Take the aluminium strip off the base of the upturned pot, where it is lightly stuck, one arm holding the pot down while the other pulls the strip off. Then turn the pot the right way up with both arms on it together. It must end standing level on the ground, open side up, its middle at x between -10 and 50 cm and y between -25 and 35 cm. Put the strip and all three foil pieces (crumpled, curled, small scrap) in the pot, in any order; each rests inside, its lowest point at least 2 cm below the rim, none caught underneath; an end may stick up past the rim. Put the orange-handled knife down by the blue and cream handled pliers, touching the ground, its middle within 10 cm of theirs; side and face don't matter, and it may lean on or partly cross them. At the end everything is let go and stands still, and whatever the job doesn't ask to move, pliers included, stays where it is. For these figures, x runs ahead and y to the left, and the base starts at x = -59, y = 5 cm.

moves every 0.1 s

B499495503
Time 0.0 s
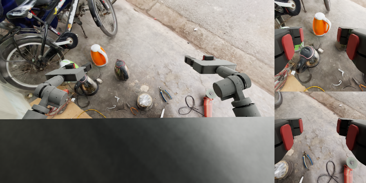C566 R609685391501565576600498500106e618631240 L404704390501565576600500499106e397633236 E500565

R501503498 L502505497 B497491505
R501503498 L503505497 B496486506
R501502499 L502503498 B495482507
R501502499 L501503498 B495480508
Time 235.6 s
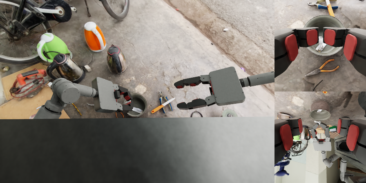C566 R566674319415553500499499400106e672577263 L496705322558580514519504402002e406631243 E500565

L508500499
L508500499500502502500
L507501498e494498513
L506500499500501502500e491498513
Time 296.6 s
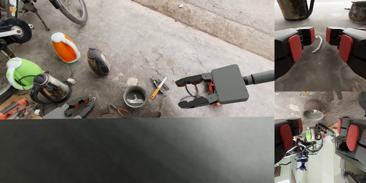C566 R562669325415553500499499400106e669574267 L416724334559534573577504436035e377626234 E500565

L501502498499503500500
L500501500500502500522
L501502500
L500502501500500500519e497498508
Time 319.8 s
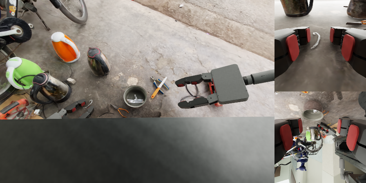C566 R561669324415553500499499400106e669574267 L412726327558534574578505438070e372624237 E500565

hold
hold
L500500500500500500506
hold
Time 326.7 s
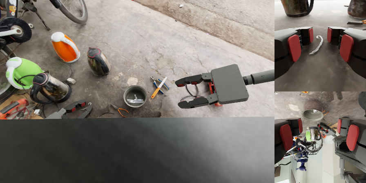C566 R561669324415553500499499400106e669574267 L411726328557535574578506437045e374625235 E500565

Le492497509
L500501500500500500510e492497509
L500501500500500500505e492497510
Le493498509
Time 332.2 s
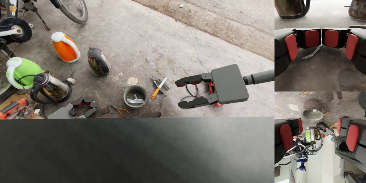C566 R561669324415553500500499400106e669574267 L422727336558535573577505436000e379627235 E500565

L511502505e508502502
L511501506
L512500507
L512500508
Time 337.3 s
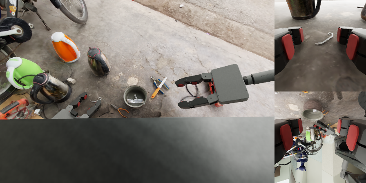C566 R561669324415553500500499400106e669574267 L418725339543535583587508451106e394628221 E500565

L497500512500496501500
L497501512500496500500
L498501512500497500500
L497501514500497500500
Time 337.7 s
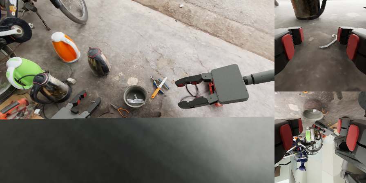C566 R561669324415553500500499400106e669574267 L417725344539535585589508456106e397628221 E500565

L498500510500497500500
L496500511500497500500
L496501512500496500500
L497501509500497500500
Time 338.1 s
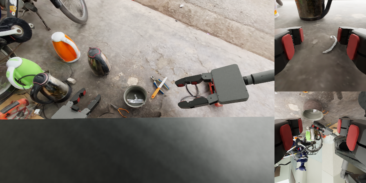C566 R561669324415553500500499400106e669574267 L415725349535535587591508460106e399628223 E500565

L496500510500497500500
L493500511500497500500
L494500510500497500500
L494501510500497500500
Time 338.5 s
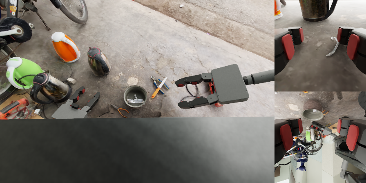C566 R561669324415553500500499400106e669574267 L413725353531535588593509464106e401629225 E500565

L492501511500496500500
L493500509500497500500
L493500508500497500500
L491500509500497500500
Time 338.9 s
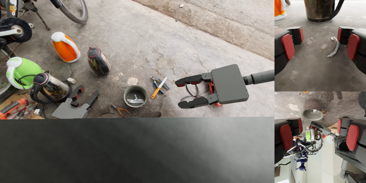C566 R561669324415553500500499400106e669574267 L410725357527535590595509468106e402629226 E500565

L491501508500497500500
L500497505500502500500
L508494503500507500500
L508494496500508499500e479500498
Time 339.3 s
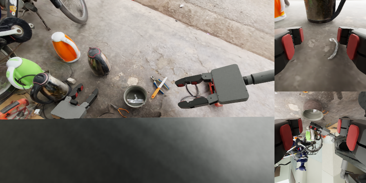C566 R561669324415553500500499400106e669574267 L410723359530535589593509465106e399629227 E500565

L506496491500507499500e480500497
L504495491501506499500
L504497490500505498500
L504497492500504498500
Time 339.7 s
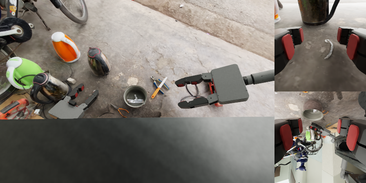C566 R561669324415553500500499400106e669574267 L412721356538533586590507457106e393629227 E500565

L503498495
L503498496500502500500
L505500495
L505500495500502499500
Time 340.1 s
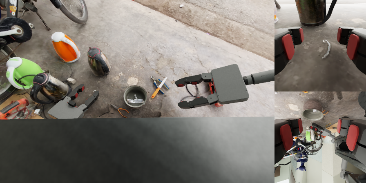C566 R561669324415553500500499400106e669574267 L414720354541533585589507455106e391628226 E500565

L504500495
L504500496
L504500496500501500500
L503500497
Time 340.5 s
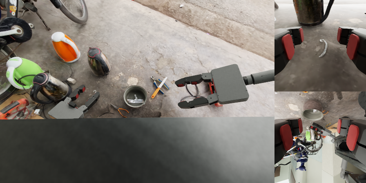C566 R561669324415553500500499400106e669574267 L415720352542533585588506454106e391628226 E500565

L502500497
L503500497500501499500
L503500497
L503500497
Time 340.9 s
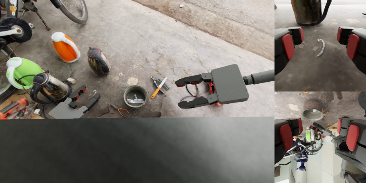C566 R561669324415553500500499400106e669574267 L416720351544532584588506452106e391628225 E500565

L503500497500501500500
L503500497
L503500498
L503500497500501500500
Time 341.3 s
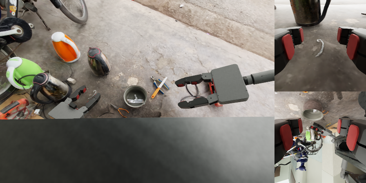C566 R561669324415553500500499400106e669574267 L417720350544532584587506452106e391628225 E500565

L503500497
L502501497500501499500
L502501498
hold
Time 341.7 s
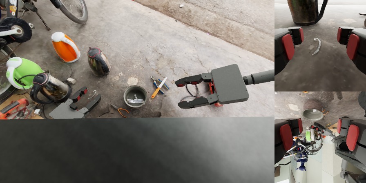C566 R561669324415553500500499400106e669574267 L419720348546532583587504450106e390628225 E500565

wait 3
L500501501
L501502502500501500500
L501503502
L501503502
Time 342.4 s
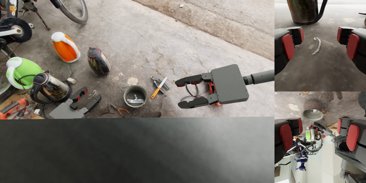C566 R561669324415553500500499400106e669574267 L419721349546533582586504450106e389628227 E500565

L501503502501501500500
L501503502e493501514
L501502503500501499500
L500502502
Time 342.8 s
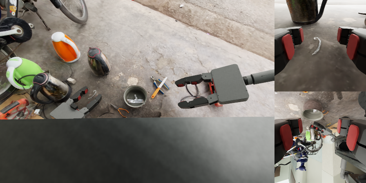C566 R561669324415553500500499400106e669574267 L419722349547532582586504449106e387628231 E500565

L500502502
L501503502
L501504501501501500500
L500504501
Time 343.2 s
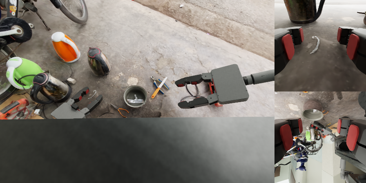C566 R561669324415553500500499400106e669574267 L420724349549531582585504448106e386628234 E500565

L499502503e498500510
L500502502e501500505
L501502501
L500502501e501500502
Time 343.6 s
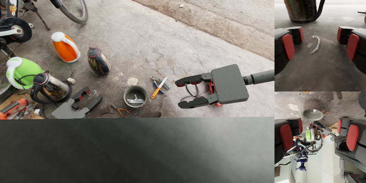C566 R561669324415553500500499400106e669574267 L420725350549531582585504448106e384628239 E500565

hold
L500501501e501500501
L500502500
L500502501e500500503
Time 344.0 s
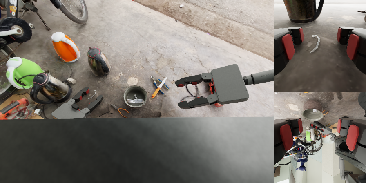C566 R561669324415553500500499400106e669574267 L420726350549531582585505447106e383627242 E500565

L500502501e500500504
L500500500
L500500500
hold
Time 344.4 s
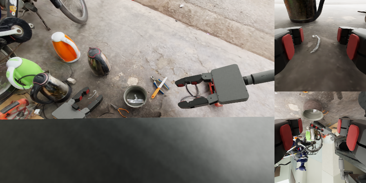C566 R561669324415553500500499400106e669574267 L420726350549531582585505447106e382627244 E500565

hold
L500501500
L500503499
L500502499
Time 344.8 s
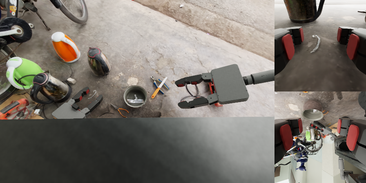C566 R561669324415553500500499400106e669574267 L420726350549531582585505448106e382627245 E500565

hold
hold
hold
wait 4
L499502500500500500481
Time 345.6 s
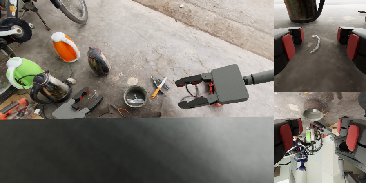C566 R561669324415553500500499400106e669574267 L420726350549531582585505448088e381627246 E500565

L498502501500500500481
L498501501500500500496
L499502500500500500481
L499503500500500500507
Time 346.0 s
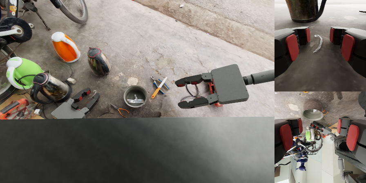C566 R561669324415553500500499400106e669574267 L418726351548531582585505448047e380626247 E500565

L499502500500500500482
L499502499500500499507
L500502499500500500484
L500502500501500500507
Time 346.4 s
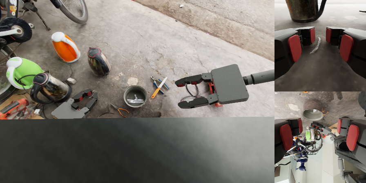C566 R561669324415553500500499400106e669574267 L419726351548531582585505448034e380626247 E500565

L500502500501500500486
L500503500500501499477
L500503500500501499482
L500503500
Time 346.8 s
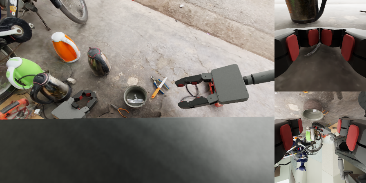C566 R561669324415553500500499400106e669574267 L419726352548531582585505448002e380626248 E500565

L500503500
L499502500
L499502500
L500502500
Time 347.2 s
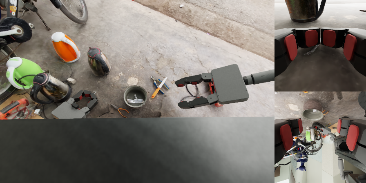C566 R561669324415553500500499400106e669574267 L419726352548532582585505448001e379626248 E500565

hold
hold
hold
hold
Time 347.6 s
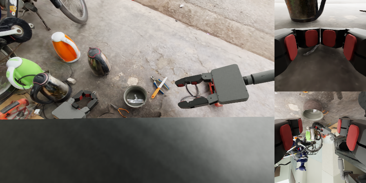C566 R561669324415553500500499400106e669574267 L419726352548532582585505448001e379626247 E500565

L500499500500500500500
L500498500
L500496500
L500494500e515508457
L500491500e517510449
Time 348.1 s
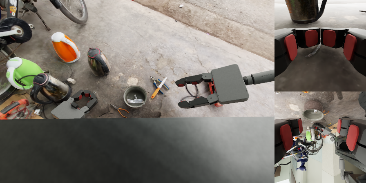C566 R562669324415553500499499400106e669574266 L418725352548532582585505448001e381627241 E500565

L502493495e512506461
L501494496
L500493499
L500496499
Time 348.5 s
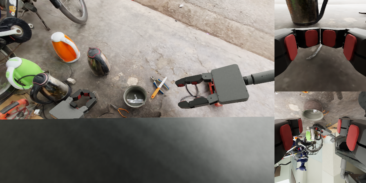C566 R561669324415553500499499400106e669574266 L418722351548532582585505448001e384628230 E500565

hold
hold
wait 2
L501500494500501500535
L501499489500502500535
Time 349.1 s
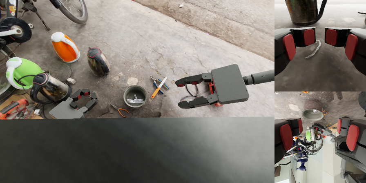C566 R561669324415553500499499400106e669574266 L419722350549532581585505447023e384628229 E500565

L500499486500503500533
L500499485500503500500
L501499485500503500507
L501500488500503500519
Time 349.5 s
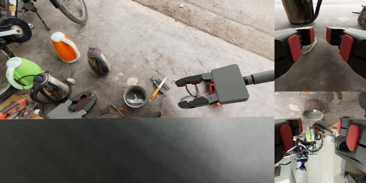C566 R561669324415553500499499400106e669574266 L419721344552532579582505444034e382627227 E500565

L500500489500503500532
L500500487500502501540
L500499486500502501511e499499492
L501500486499503500513
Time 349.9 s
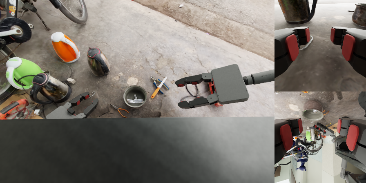C566 R561669324415553500499499400106e669574266 L420721338555533577580505440070e381626225 E500565

L502500488
L500500490500502500511
L500500491
L500499493500502500540
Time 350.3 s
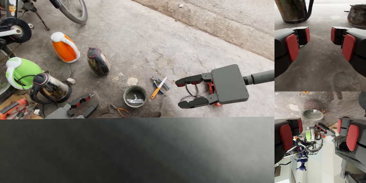C566 R561669324415553500499499400106e669574266 L420720335557533575578504438084e379626223 E500565

L500499494500502500539
L500500493500502500516
L500500493
L500500494
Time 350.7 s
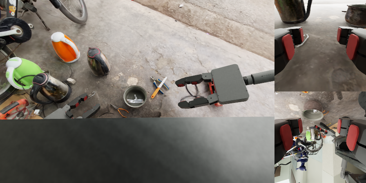C566 R561669324415553500499499400106e669574267 L420720332559533574577504437106e378625223 E500565

L500500495
L500500495500501500500
L500500496
L500500496500501501500
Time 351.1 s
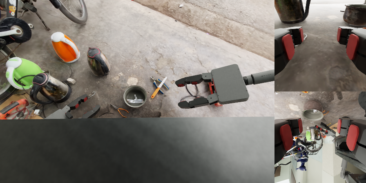C566 R561669324415553500499499400106e669574267 L420720330560533573576504436106e378625222 E500565

L500500496
L500501496500501500500
L500501497e499501504
L500500497
